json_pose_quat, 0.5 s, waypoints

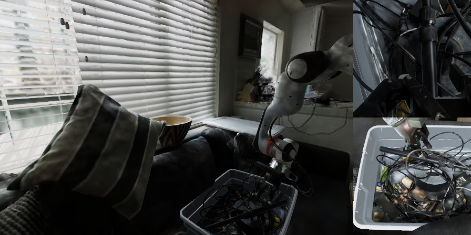R 422 -129 -192, 20 55 -81, 93 -37 -2, 50. Camera 221 693 415, 66 -72 -21, -74 -67 -3
{"arm": {"position": [0.422, -0.129, -0.192], "rotation": [0.181, -0.789, -0.531, -0.251], "gripper": 0.050}}

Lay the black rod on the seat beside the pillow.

{"arm": {"position": [0.429, -0.112, -0.231], "rotation": [0.168, -0.785, -0.545, -0.242]}}
